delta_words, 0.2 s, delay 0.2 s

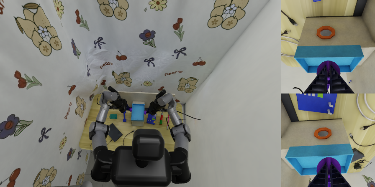R 87 1196 532, -38 92 1, -6 -1 -100, 7. L -78 1201 560, 48 88 -2, 5 0 100, 7. Camera 1413, 2 85 52, 100 -2 0

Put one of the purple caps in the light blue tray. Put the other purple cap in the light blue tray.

R left 30 down 1 near 19 ccw 1 tipright 8 close 7 L right 45 up 4 away 19 tipleft 1 close 7
